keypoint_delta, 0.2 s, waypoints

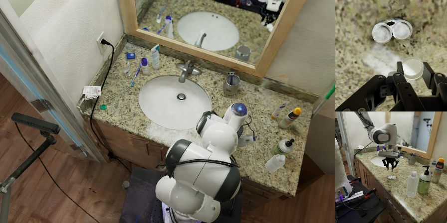R 280 1322 504, -1 100 0, -96 -1 -28, 33. Camera 1371, 0 89 45, 100 0 0

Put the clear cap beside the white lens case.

R512523496469500493532501512
